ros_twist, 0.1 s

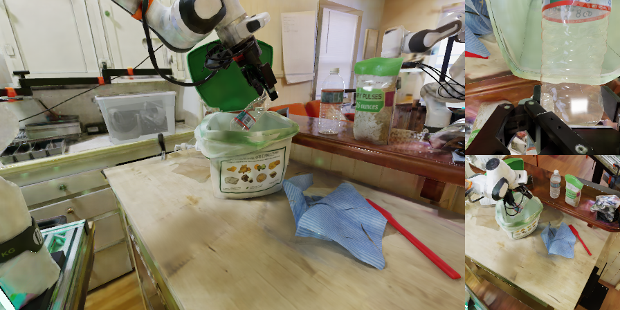R 650 79 281, 50 -2 -87, 6 100 0, 64. Camera 290 -517 347, 35 88 -33, 92 -38 -4

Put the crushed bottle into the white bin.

twist: {linear: {x: -0.001, y: 0.002, z: -0.186}, angular: {x: -0.01, y: -0.03, z: -0.01}}
gripper: {position: 0.023}
